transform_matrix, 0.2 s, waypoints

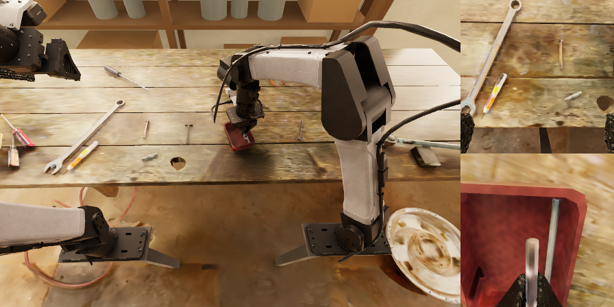R 333 -58 41, -1 0 -100, 31 -95 0, 10. L 274 352 300, 45 -1 -89, 0 -100 1, 94. Camera -83 1 556, 54 -2 -84, -2 -100 1
right matrix: 0.951 0.310 -0.011 0.333 0.310 -0.951 -0.003 -0.058 -0.012 -0.001 -1.000 0.041; gripper: 0.010
left matrix: 0.895 -0.003 0.447 0.274 0.002 -1.000 -0.011 0.352 0.447 0.010 -0.895 0.300; gripper: 0.094

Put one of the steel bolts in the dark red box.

right matrix: 0.949 0.316 -0.012 0.331 0.316 -0.949 -0.011 -0.059 -0.015 0.007 -1.000 0.026; gripper: 0.000
left matrix: 0.895 -0.003 0.447 0.274 0.002 -1.000 -0.011 0.351 0.447 0.011 -0.895 0.300
